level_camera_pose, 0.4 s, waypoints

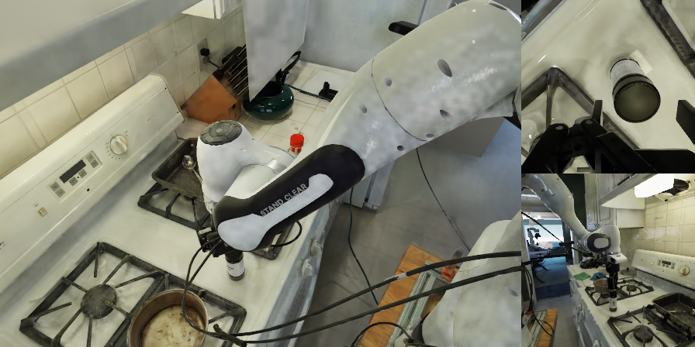R -67 670 427, -1 100 2, -91 0 -41, 72. Camera 777, 0 71 71, 100 0 0
R483668357499600502409500459072

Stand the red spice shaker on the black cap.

R489654366500600500409500457072
